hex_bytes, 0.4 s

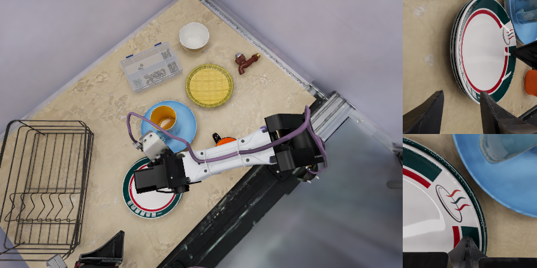R -104 721 66, -31 88 35, 74 0 68, 0. L -242 662 -137, -11 49 87, 49 -73 47, 36. Camera 767, -1 97 24, 100 1 0

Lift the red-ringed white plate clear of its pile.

7DF7F7854800800800FFF8008008008008008009A6
